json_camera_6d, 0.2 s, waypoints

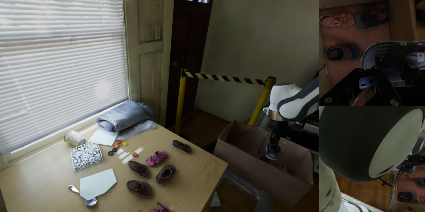R 624 214 836, 15 92 35, -74 34 -58, 31. Camera 754, 3 -85 -52
{"arm": {"position": [0.624, 0.214, 0.836], "rotation": [0.655, 0.174, -0.735, -0.740, 0.343, -0.578], "gripper": 0.031}}

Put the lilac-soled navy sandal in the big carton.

{"arm": {"position": [0.660, 0.220, 0.848], "rotation": [0.667, 0.165, -0.726, -0.729, 0.346, -0.591], "gripper": 0.000}}
